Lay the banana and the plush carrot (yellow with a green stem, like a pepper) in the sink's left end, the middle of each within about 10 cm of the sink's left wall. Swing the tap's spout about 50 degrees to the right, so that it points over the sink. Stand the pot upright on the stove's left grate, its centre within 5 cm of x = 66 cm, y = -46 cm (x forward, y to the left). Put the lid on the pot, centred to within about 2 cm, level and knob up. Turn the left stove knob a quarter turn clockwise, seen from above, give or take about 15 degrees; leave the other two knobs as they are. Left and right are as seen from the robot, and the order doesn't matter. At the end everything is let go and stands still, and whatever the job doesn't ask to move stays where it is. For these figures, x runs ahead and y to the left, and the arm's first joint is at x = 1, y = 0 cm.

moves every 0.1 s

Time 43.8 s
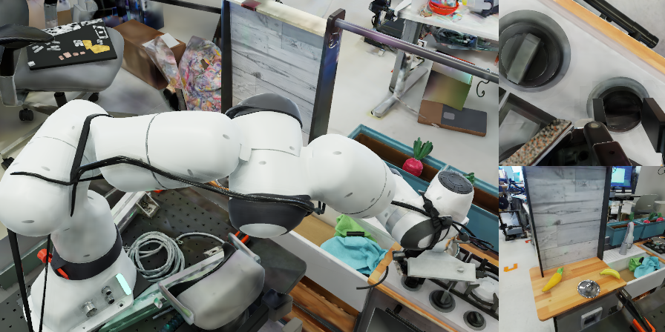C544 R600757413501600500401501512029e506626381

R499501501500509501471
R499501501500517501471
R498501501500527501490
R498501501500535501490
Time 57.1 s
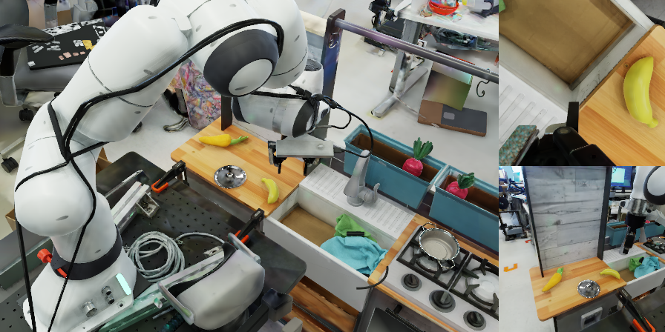C544 R529733483498600504400498497061e489585410

R486532521498494496500
R494524517499496496500
R498521516499497496500
R501518513499497496500
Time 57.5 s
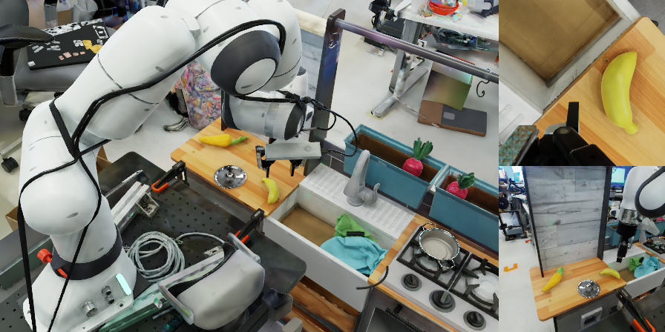C544 R522740487497600502401497490061e489589416

R502517512500498496500
R502516511500498496500
R504513510500499496500
R505511509500500496505
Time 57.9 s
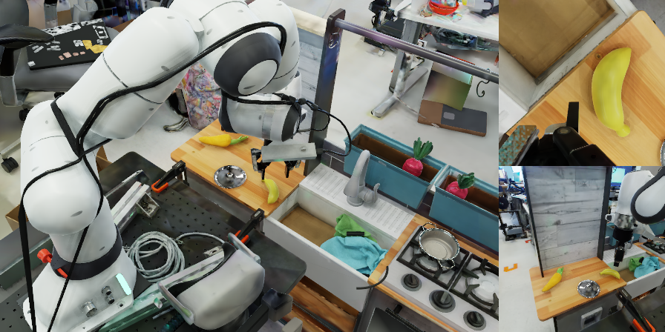C544 R519744489497600500401497486062e490592419

R506509509500500496505
R506509508500500496500
R506509508500500496500
R505509508500501496500
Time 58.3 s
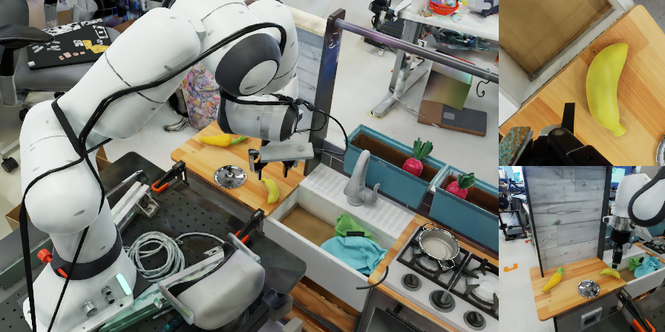C544 R517746490497600500401497483067e490594421

R506509507500501496500
R508507506501501496500
R510505505501502496500
R511503504501502496500
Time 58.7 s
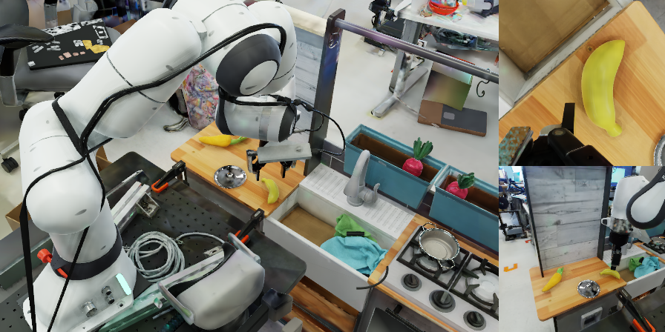C544 R516747491497600499402497483067e490595422

R512502504501502496500
R511502504501502496500
R511502504501502496500
R508503503501502497500
R505502503
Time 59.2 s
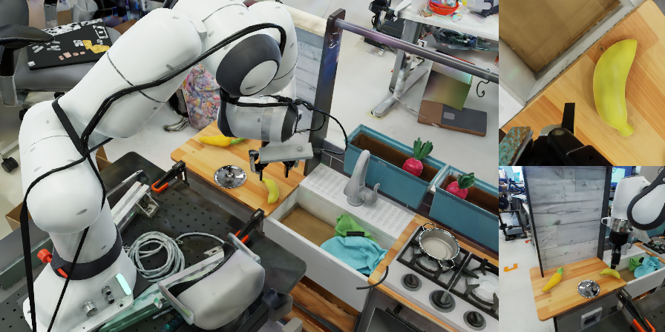C544 R518748492500600500401500484067e490595423

R502502502
hold
hold
hold
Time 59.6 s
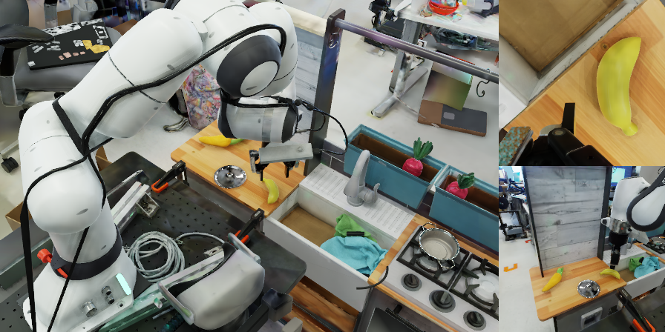C544 R519748492500600500401500485067e490596423

hold
R500511499500497500493
R500520499500495500493
R500521500500495501495
R499524501500497501500
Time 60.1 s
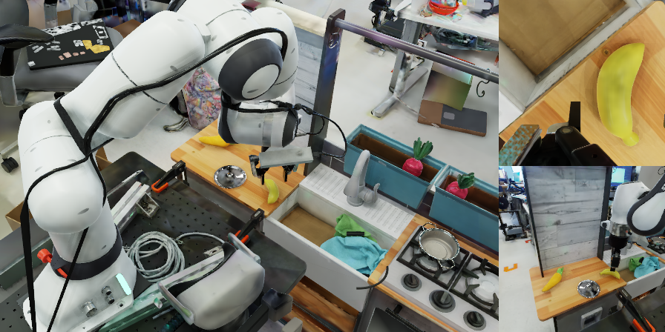C544 R519751492501600500402501483059e491598424

R500523502
R502521502
R502517502
R502514502
